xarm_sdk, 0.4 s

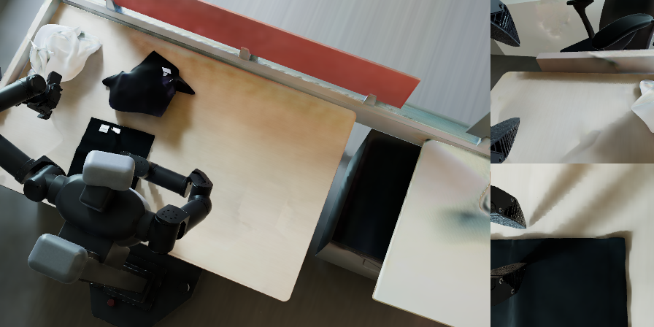R 259 91 14, 16 1 -99, -7 100 0, 47. L 280 584 202, -20 64 -74, 4 -75 -66, 92. Camera -156 -583 2409, 25 10 -96, 38 -93 0
right.set_servo_cartesian([258.6, 91.2, 14.2, 179.8, 9.2, -176.2])
right.set_gripper_position(430)
left.set_servo_cartesian([279.6, 584.4, 202.2, -138.4, 7.2, 9.2])
left.set_gripper_position(847)

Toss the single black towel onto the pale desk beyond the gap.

right.set_servo_cartesian([257.4, 91.1, 10.5, 179.7, 8.9, -176.5])
right.set_gripper_position(0)
left.set_servo_cartesian([279.7, 584.1, 202.1, -138.4, 7.2, 9.2])
